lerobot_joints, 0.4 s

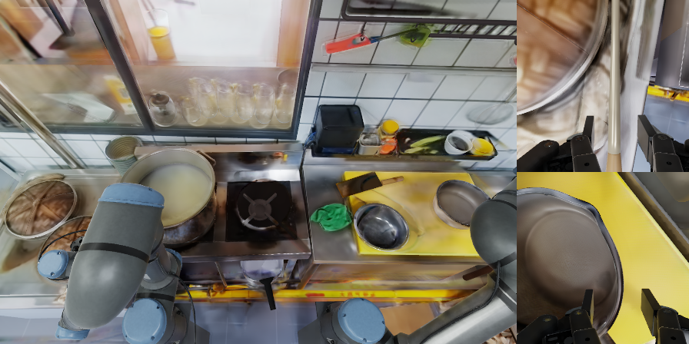R joints -147 -136 -55 -84 107 -18, 368 -977 140, 19 23 -95, -62 -72 -30, 45. L joints -3 -83 -154 -30 78 75, 198 567 19, 20 4 -98, 19 -98 0, 40. Camera -88 -2 1091, 57 -2 -82, -1 -100 1
{"right_j1.pos": -147.1, "right_j2.pos": -135.6, "right_j3.pos": -55.4, "right_j4.pos": -84.3, "right_j5.pos": 106.9, "right_j6.pos": -18.1, "right_grip.pos": 51, "left_j1.pos": -2.9, "left_j2.pos": -82.7, "left_j3.pos": -154.3, "left_j4.pos": -30.1, "left_j5.pos": 78.3, "left_j6.pos": 74.8, "left_grip.pos": 46}

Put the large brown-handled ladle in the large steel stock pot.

{"right_j1.pos": -147.1, "right_j2.pos": -135.6, "right_j3.pos": -55.4, "right_j4.pos": -84.3, "right_j5.pos": 106.9, "right_j6.pos": -18.1, "right_grip.pos": 51, "left_j1.pos": -4.1, "left_j2.pos": -87.8, "left_j3.pos": -155.3, "left_j4.pos": -23.6, "left_j5.pos": 78.3, "left_j6.pos": 74.5, "left_grip.pos": 46}
